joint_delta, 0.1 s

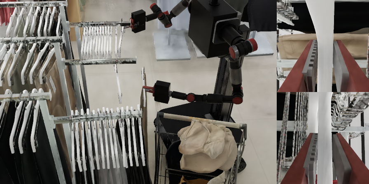R joints 119 -64 -104 -122 16 52 -70, 554 -252 1200, 97 26 -1, 0 1 100, 13. L joints -77 -84 120 -96 39 -9 53, 545 150 970, 80 -59 0, 0 0 -100, 13. Torso joints 647. Base. Head 0 32. Camera 1110 1711 2384, -24 -72 -66, -95 32 0

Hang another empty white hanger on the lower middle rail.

R514498505494509519497487 L500500500500500500500487 B500500500 E500500
